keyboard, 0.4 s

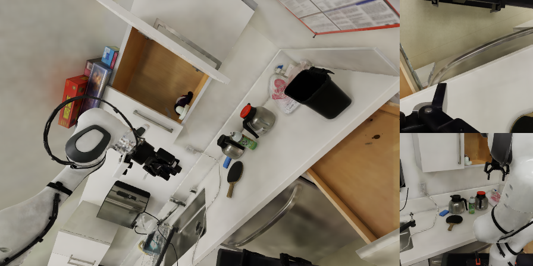R -391 131 434, -14 98 -11, -93 -9 37, 88. Camera 599, -40 24 88, 52 86 0

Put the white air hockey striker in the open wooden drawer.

> d13 r13 w50 i7 q6
